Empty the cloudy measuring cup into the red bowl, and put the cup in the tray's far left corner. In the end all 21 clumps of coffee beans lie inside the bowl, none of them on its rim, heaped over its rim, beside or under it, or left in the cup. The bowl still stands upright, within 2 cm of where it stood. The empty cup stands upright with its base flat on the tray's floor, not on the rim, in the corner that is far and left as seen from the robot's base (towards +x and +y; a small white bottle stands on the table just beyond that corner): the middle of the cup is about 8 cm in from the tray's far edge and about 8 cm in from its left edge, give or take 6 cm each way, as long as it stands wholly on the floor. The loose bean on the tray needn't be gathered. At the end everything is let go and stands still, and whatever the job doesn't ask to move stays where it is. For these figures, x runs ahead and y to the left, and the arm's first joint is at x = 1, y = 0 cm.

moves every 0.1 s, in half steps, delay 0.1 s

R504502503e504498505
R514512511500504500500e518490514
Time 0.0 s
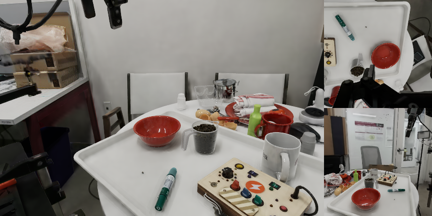C523 R470507366498595531429476566083e388409267

R529524524501508497500e538482533
R548540541500514496500e561472555
R563560554499518494500e587464581
R577580565499522494500e608462608
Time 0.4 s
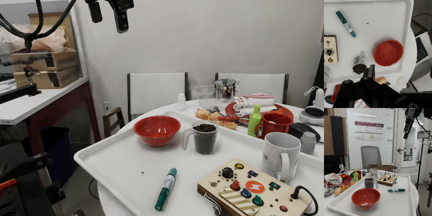C523 R474510368501595532431478569083e392407271

R589598571498526492500e625466634
R597614574497528488500e636478657
R598630573496528486500e640494675
R597642570494526483500e636514690
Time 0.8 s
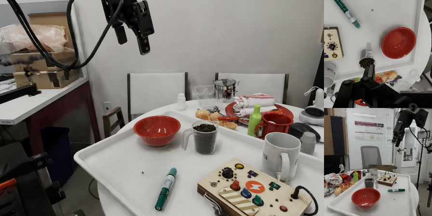C523 R484523376511594532438482576083e407403286

R593648562495526480500e628536698
R587652554494524478500e618556699
R576650544495520476500e603574692
R567642535496516473500e585588681
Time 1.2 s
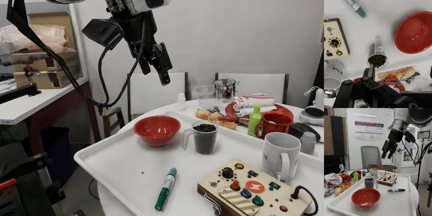C523 R496544383524593527445490583083e423406311

R558628526498514472500e568594665
R549612519499508474500e554596643
R540594514499506478500e537588617
R532572512500504482500e525574592
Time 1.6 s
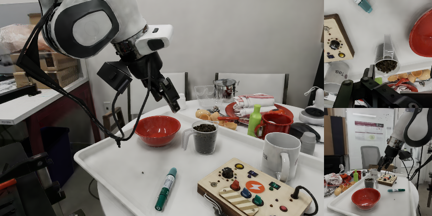C523 R502562385537590524450498586083e433417333

R526546512502502486500e516554563
R519522513502500490500e508534536
R517506512
R514498511
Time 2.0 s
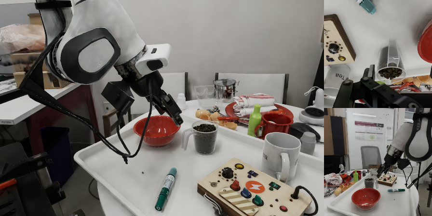C523 R504570385543587523450502587083e436425343

R513494509
R510494507
R507496506
R502500504
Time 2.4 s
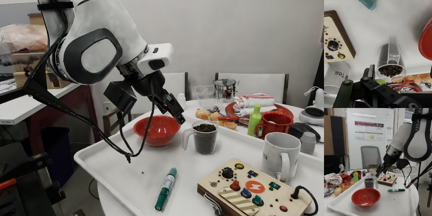C523 R505570386544587524451502587083e436426343

hold
hold
hold
hold
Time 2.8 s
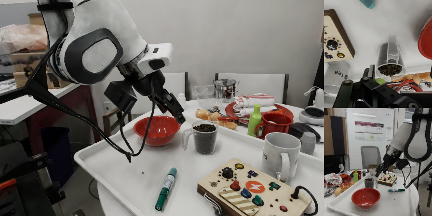C523 R505570387544586524451501587083e436426344

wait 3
R505506502
R508512503
R521532508
R532548512
R543566515
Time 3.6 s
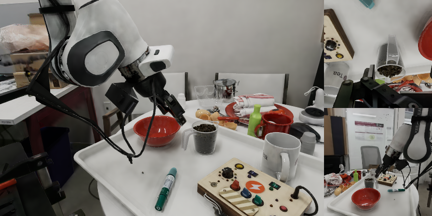C523 R506571387544587524450502587083e437428345

R546576518
R541574521
R534568521
R525552521504500503475
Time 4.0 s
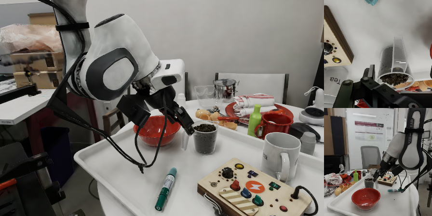C523 R512579389544587523450502587083e442435349

R517540518504500503475
R511524515504500503477
R507512510503500501487
R502504508
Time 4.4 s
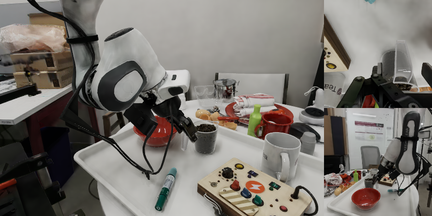C523 R515586390544587523450502587059e446442352

R499500507
R498500505
R497500504
hold
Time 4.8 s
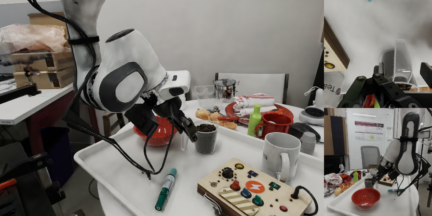C523 R515587391544586523450502587057e447443352

hold
hold
hold
hold
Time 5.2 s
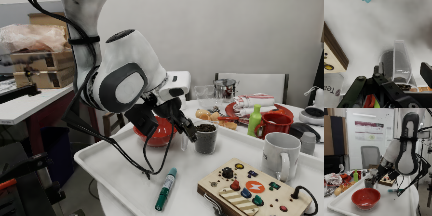C523 R515587391544587524451501587057e448443351

hold
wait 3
R500498500500498500460
R500498500500498500460
R500498500500498500460
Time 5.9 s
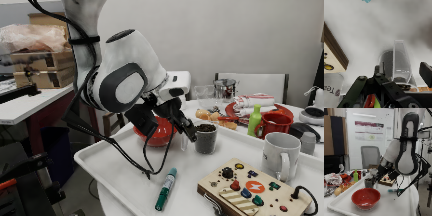C523 R515587391544587524450501587050e448443351

R499498498500500500460
R499498498500500500464
R500498500500500500473
R500498500500500500473
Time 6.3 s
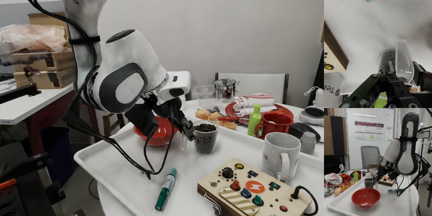C523 R515587391544587524450501587027e448443351

R500498500500500500473
R500498500
R500498500
R500498500
R500498500
R500490500
R499482498
R496458497500498500490
R493436494
R492416484495478504490
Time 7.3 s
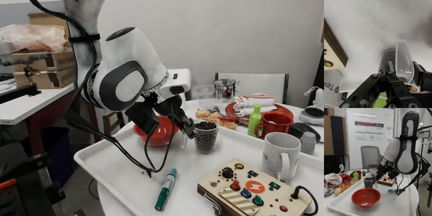C523 R516584392544586525450501586027e448441349

R491404471493458508490
R496408458488444512490
R500416447487438515490
R501430451484442514490
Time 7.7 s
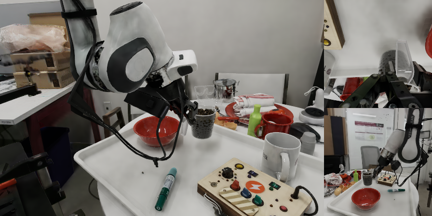C523 R515573392535588532432500573027e451431336

R498444459484444512490
R495456471481444511490
R497466484478444510490
R502470495476440511490
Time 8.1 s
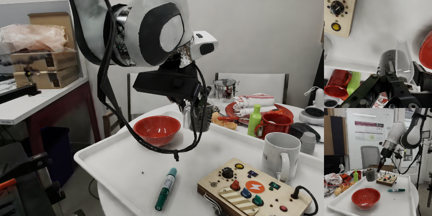C523 R515564385519592533413501549027e458423311

R505472502476438509490
R501478513474436510490
R499484521472436511490
R491490528471436509490
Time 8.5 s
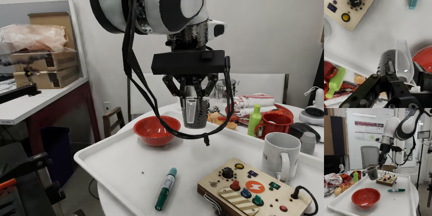C523 R515559382507597523402503517027e460421298

R488494532470436507490
R482498533469438504490
R478504533467440500490
R475508532470448497490
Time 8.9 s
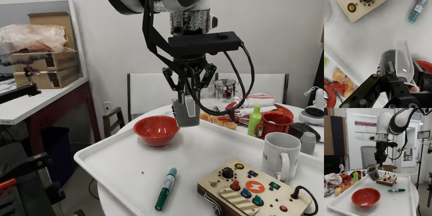C523 R513557383501600510401502487027e461422299

R472510531474456497490
R480512523480470496490
R488514517486480498490
R499514512491490500490
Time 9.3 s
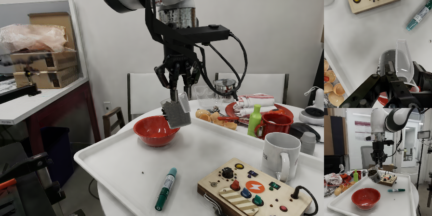C523 R508557386503600496408501461027e460422304

R504512509494496501490
R506512508
R504512509
R503512512
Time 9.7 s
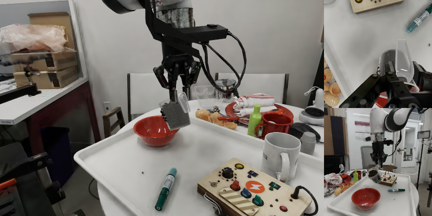C523 R507557386504600493410501457027e460423306

R501512513
R500510513
R501508511
R500504504
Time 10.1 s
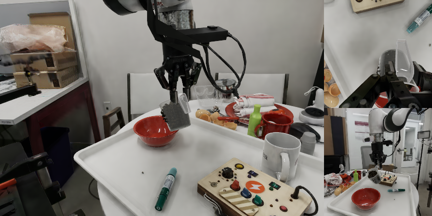C523 R507558387504600492410500456027e461424307

hold
hold
hold
hold
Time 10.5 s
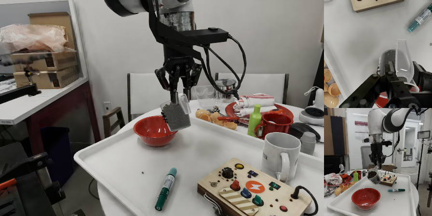C523 R508559388503600492410499456027e462424307

hold
hold
hold
hold
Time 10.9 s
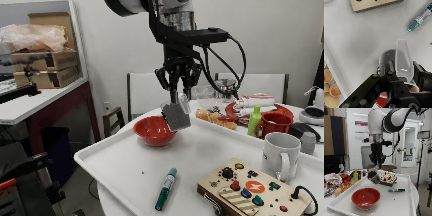C523 R508559388503600492410499457027e462424307

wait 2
R498498501499498498490
R497498504496496497490
R498498510488488493490
R501498517480484490490
R505498529472476482490
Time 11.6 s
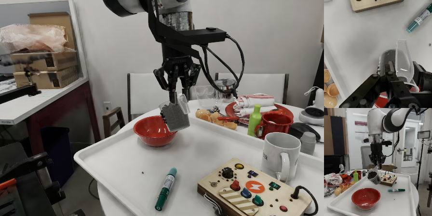C523 R507559388504599489411499455027e461424309

R507500539466472479490
R506502546463468473490
R504506551460468472490
R500510553461468468490
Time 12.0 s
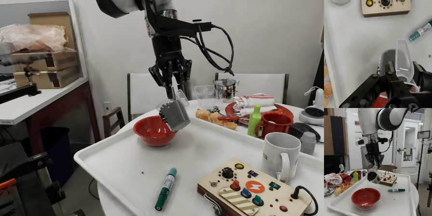C523 R505557392519595474418500442027e459426318

R499514554461468468490
R495516551460470466490
R494518549462470465490
R493520545463474464490
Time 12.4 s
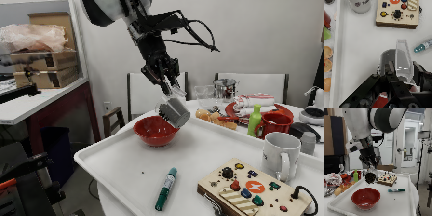C523 R503556399541582460429501429027e455429331

R491522542465476463490
R490524536469482466490
R488524532471484467490
R490522527473488471490
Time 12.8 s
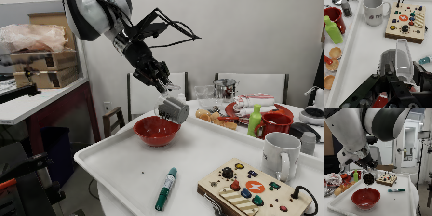C523 R500556404560565454439501421027e450435343

R491520524476490472490
R492520521477492473490
R491520519479494474490
R492520517479494474490
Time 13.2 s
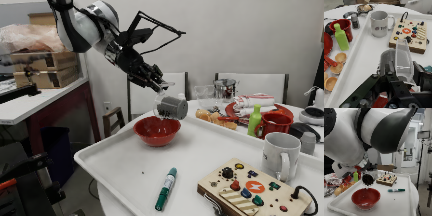C523 R497556407572550451443500418027e445441352

R493522514479496474490
R494522511479496474490
R496524511479498474490
R496526511479500474490
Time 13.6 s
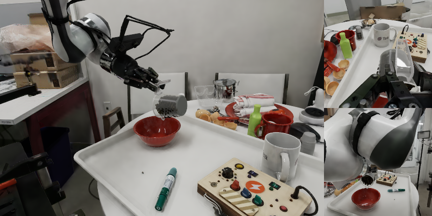C523 R494555409579535449445501416027e440448359

R496526511479500474490
R496528511477500475490
R493530510477502475490
R492532511480502476490
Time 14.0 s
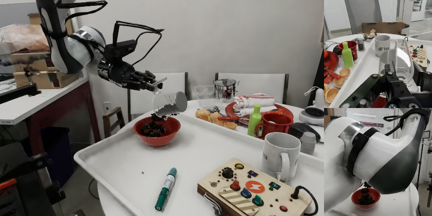C523 R493555411582520447446501416027e435455364

R490534511480502476490
R490534511482502480490
R492534511483502482490
R496532506486502489490
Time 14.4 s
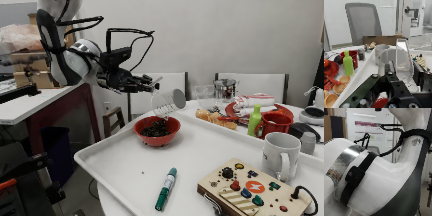C523 R491556412584506446446501416027e431464369

R504530503489502494490
R506526499490502498490
R510522498491500500490
R507522497492500502490
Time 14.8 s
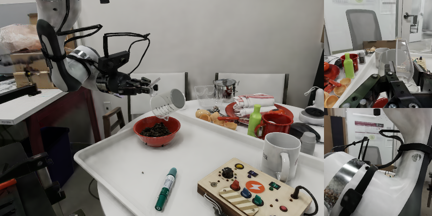C523 R490557413584502445445502416027e428469371

R506522495490500502490
R505520496490500502490
R504516498494500501490
R501508502
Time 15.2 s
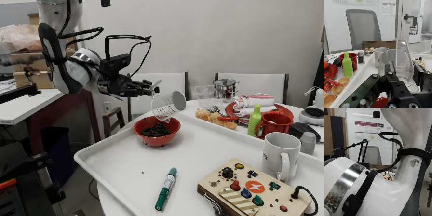C523 R491559413584501445445500416027e429471371

hold
R499496503
R498494501
hold
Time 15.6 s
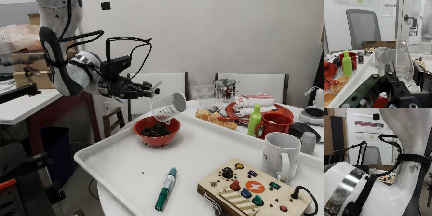C523 R491560413584500445445499416027e428473372

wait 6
R503496496503500505490
R505492496504500509490
R512482492513500523490
R519478489521500535490
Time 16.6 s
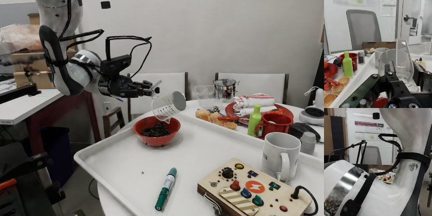C523 R491559413584500445445499416027e429471371

R527468487534502553490
R533458485542502566490
R535454486548502575490
R533452487552502577490
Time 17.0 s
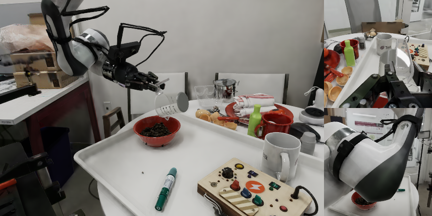C523 R496556415580527446444499417027e436456364

R531458490552502577490
R525468497554500577490
R520482506553502575490
R518492514554504574490
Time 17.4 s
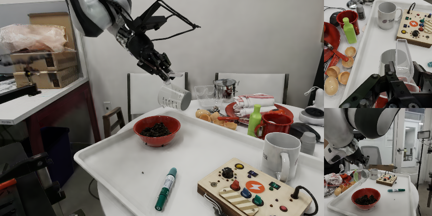C523 R503550415559568457442498418027e447437347

R516502525555504571490
R516508534557506570490
R514516544559508569490
R513522551559508569490
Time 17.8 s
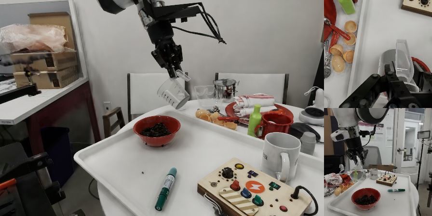C523 R508549418527593477440498420027e456432333

R514534562562510570490
R515546575564512570490
R518560585565514567490
R518570591566514566490
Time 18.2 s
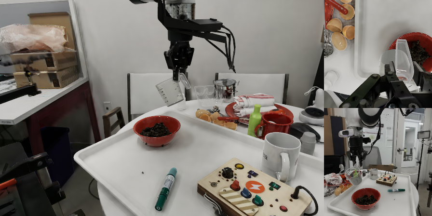C523 R509553422493600502437497422027e467437324

R516576585557514555490
R517578578550512545490
R515560566536510530490
R515540555526508517490
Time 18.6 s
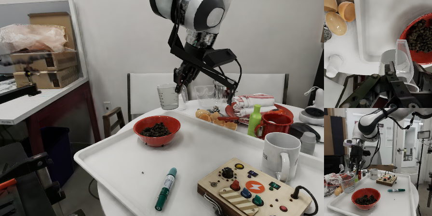C523 R510564428469592524434497425027e478452318

R514514544518506509490
R514494535513506505490
R515486528510506502490
R516484524507506501490
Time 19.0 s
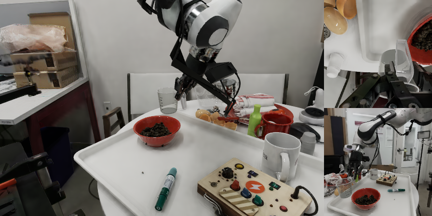C523 R510570432463588531434498425027e482461318

R515488522507504501490
R514490520507504501490
R512494516505504502490
R508498512
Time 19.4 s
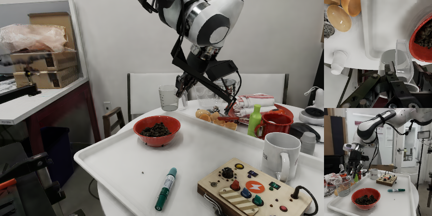C523 R511569433463587533433499426027e482461319

R503502507
R502502504
hold
hold
